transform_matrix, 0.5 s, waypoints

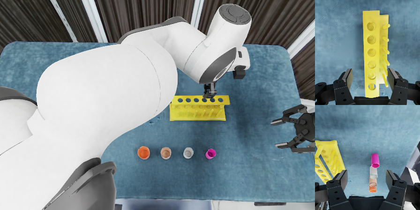R 341 -360 207, -5 57 -82, -100 -8 0, 60. L 498 -138 189, 0 0 -100, -100 -9 0, 56. Camera 137 -12 849, 39 5 -92, 9 -100 -2
right matrix: 0.062 -0.997 -0.045 0.341 -0.816 -0.077 0.573 -0.360 -0.575 0.001 -0.818 0.207; gripper: 0.060
left matrix: 0.092 -0.996 0.003 0.498 -0.996 -0.092 -0.004 -0.138 0.005 -0.003 -1.000 0.189; gripper: 0.056

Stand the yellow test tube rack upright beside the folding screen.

right matrix: 0.059 -0.997 -0.043 0.341 -0.816 -0.073 0.574 -0.361 -0.575 0.001 -0.818 0.207
left matrix: 0.085 -0.996 -0.005 0.492 -0.996 -0.085 -0.001 -0.133 0.001 0.005 -1.000 0.215
